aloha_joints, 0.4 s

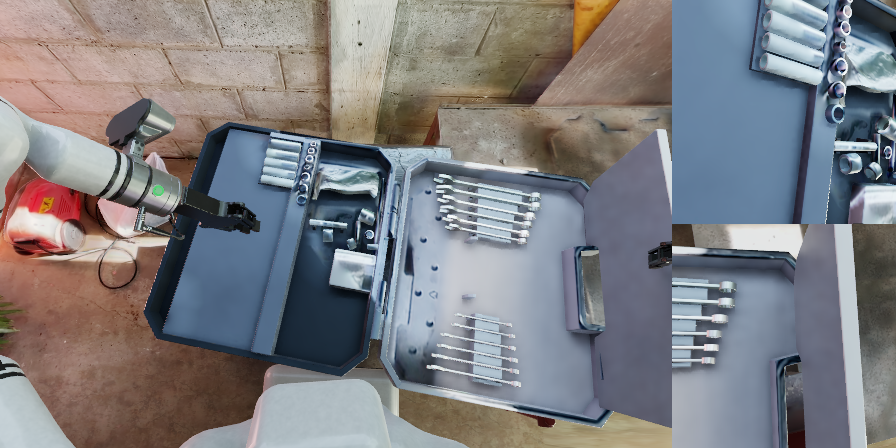R joints 75 8 -146 -77 -63 -103 195, 267 -447 242, 9 -21 -97, -16 -97 19, 32. L joints -54 -62 95 77 70 100 -218, 342 138 142, 0 -55 -84, -1 -84 55, 17. Camera 152 0 705, 33 -1 -94, 1 -100 1
[-0.945, -1.075, 1.653, 1.347, 1.215, 1.739, -3.810, 0.27, 1.301, 0.145, -2.540, -1.347, -1.093, -1.800, 3.409, 0.51]

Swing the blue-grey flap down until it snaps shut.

[-0.945, -1.075, 1.653, 1.347, 1.215, 1.739, -3.810, 0.28, 1.433, 0.413, -2.426, -1.456, -1.212, -1.973, 3.778, 0.52]
